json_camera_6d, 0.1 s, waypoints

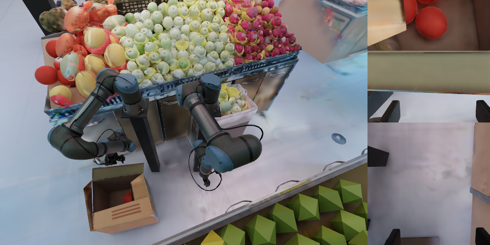R 138 405 1237, 1 59 80, 35 75 -56, 87. L -561 347 1450, 2 66 75, -99 14 -10, 88. Camera 1891, 0 -59 -80
{"right": {"position": [0.138, 0.405, 1.237], "rotation": [0.938, -0.281, 0.201, 0.346, 0.754, -0.559], "gripper": 0.087}, "left": {"position": [-0.561, 0.347, 1.450], "rotation": [0.168, 0.739, -0.653, -0.986, 0.137, -0.099], "gripper": 0.088}}

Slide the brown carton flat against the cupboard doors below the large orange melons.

{"right": {"position": [0.138, 0.405, 1.237], "rotation": [0.938, -0.280, 0.204, 0.346, 0.752, -0.561], "gripper": 0.087}, "left": {"position": [-0.562, 0.348, 1.470], "rotation": [0.169, 0.732, -0.660, -0.985, 0.134, -0.104], "gripper": 0.088}}
